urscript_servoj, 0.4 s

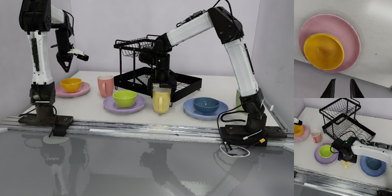R joints 66 114 86 -56 10 65, 187 -49 79, 19 2 -98, -3 100 2, 81. L joints 6 97 80 -67 0 81, 327 436 147, 10 3 -99, -96 -25 -11, 25. Camera -853 -112 498, 92 11 -38, 12 -99 0
servoj([1.1454, 1.9887, 1.5026, -0.9812, 0.1730, 1.1286]) # right
rq_move(39) # right
servoj([0.1053, 1.6907, 1.3879, -1.1657, -0.0053, 1.4079]) # left
rq_move(188) # left

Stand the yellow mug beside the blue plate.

servoj([1.1390, 1.9907, 1.4862, -0.9867, 0.1849, 1.1529]) # right
rq_move(149) # right
rq_move(186) # left
